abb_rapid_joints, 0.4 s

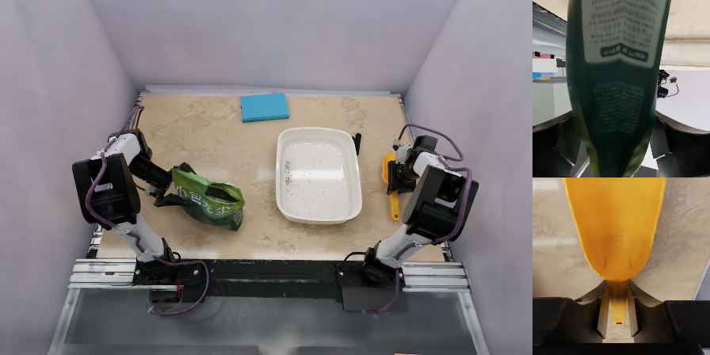R joints -25 94 54 -33 -6 -21, 277 -425 34, 29 -3 -96, -6 -100 1, 22. L joints 15 99 64 -88 41 -48, 202 222 151, -24 -75 -62, 96 -27 -5, 74. Camera -179 9 929, 49 0 -87, 1 -100 0
T_ROB_R: MoveAbsJ [-24.7,93.8,53.9,-33.2,-6.1,-20.6], vmax, fine, tool0;
T_ROB_R: g_MoveTo 22.0;
T_ROB_L: MoveAbsJ [14.6,98.7,63.6,-88.0,41.2,-48.3], vmax, fine, tool0;
T_ROB_L: g_MoveTo 73.9;

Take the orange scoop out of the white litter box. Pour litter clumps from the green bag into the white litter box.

T_ROB_R: MoveAbsJ [-25.0,95.1,54.3,-33.0,-7.3,-21.1], vmax, fine, tool0;
T_ROB_R: g_MoveTo 0.0;
T_ROB_L: MoveAbsJ [14.7,98.9,63.6,-88.0,41.5,-48.3], vmax, fine, tool0;
T_ROB_L: g_MoveTo 33.0;
